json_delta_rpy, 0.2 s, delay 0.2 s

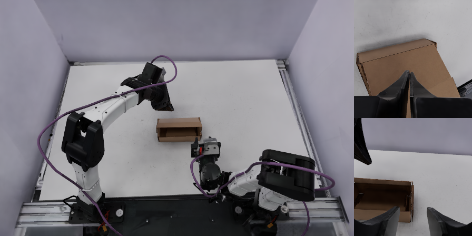R 237 -100 132, 100 2 0, 2 -100 4, 42. L 384 24 138, 37 -47 -80, -3 -87 49, 0. Camera -176 -4 969, 52 0 -85, -2 -100 -1

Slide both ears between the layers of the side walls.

{"right": {"position": {"x": 8.9, "y": 0.8, "z": 0.8}, "rotation": {"roll": -0.6, "pitch": 0.0, "yaw": 0.8}}}
